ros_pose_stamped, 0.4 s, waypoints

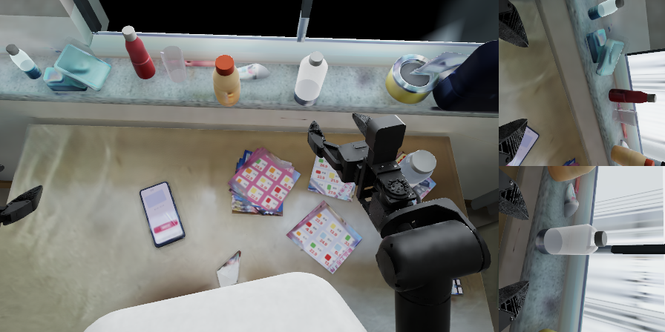R 528 -172 244, 87 22 -44, 24 -97 0, 81. L 374 444 236, 74 -32 -59, -39 -92 1, 92. Camera 159 -12 895, 36 2 -93, 5 -100 0
right_pose: {position: {x: 0.5279, y: -0.1722, z: 0.2439}, orientation: {x: -0.841, y: -0.104, z: -0.527, w: 0.067}}
right_gripper: {position: 0.0810}
left_pose: {position: {x: 0.3738, y: 0.4442, z: 0.2363}, orientation: {x: 0.873, y: -0.177, z: 0.445, w: 0.094}}
left_gripper: {position: 0.0924}

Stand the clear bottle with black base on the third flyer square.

right_pose: {position: {x: 0.5371, y: -0.1538, z: 0.2579}, orientation: {x: -0.838, y: -0.105, z: -0.531, w: 0.069}}
right_gripper: {position: 0.0805}
